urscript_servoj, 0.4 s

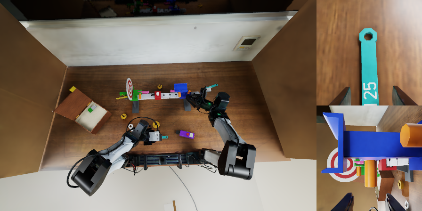R joints -12 80 36 19 -69 64, 342 -159 215, 50 85 -15, -3 -16 -99, 28. L joints -36 74 17 -4 32 47, 136 38 32, 2 -67 -75, -100 -1 -1, 36. Camera 40 22 909, 35 0 -94, -3 -100 -1
servoj([-0.2062, 1.4017, 0.6255, 0.3259, -1.2129, 1.1235]) # right
rq_move(179) # right
servoj([-0.6337, 1.2859, 0.2998, -0.0763, 0.5510, 0.8146]) # left
rq_move(157) # left

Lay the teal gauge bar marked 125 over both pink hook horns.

rq_move(176) # right
servoj([-0.6788, 1.3669, 0.2874, 0.0276, 0.5008, 0.7574]) # left
rq_move(159) # left
